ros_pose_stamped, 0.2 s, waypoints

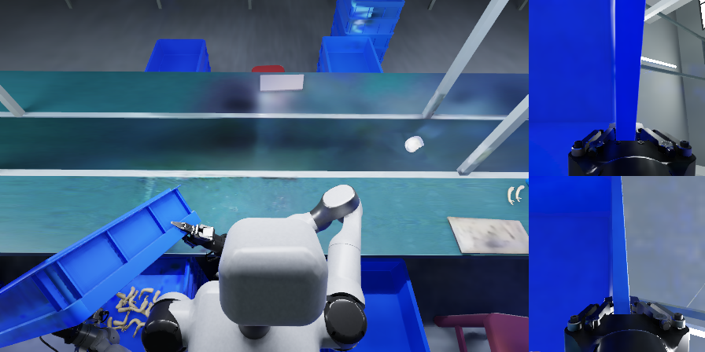R 221 220 479, 2 63 78, 3 -78 63, 17. L 48 722 234, 22 63 74, -5 77 -64, 16. Camera -95 -22 1165, 57 0 -82, 1 -100 0
right_pose: {position: {x: 0.2211, y: 0.2198, z: 0.4789}, orientation: {x: -0.016, y: -0.335, z: -0.942, w: 0.011}}
right_gripper: {position: 0.0167}
left_pose: {position: {x: 0.0483, y: 0.7217, z: 0.2344}, orientation: {x: -0.340, y: 0.111, z: -0.016, w: 0.934}}
left_gripper: {position: 0.0160}

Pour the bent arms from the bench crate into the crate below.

right_pose: {position: {x: 0.2125, y: 0.2178, z: 0.4807}, orientation: {x: 0.002, y: -0.328, z: -0.945, w: 0.010}}
right_gripper: {position: 0.0000}
left_pose: {position: {x: 0.0466, y: 0.7218, z: 0.2393}, orientation: {x: -0.331, y: 0.089, z: -0.018, w: 0.939}}
left_gripper: {position: 0.0000}
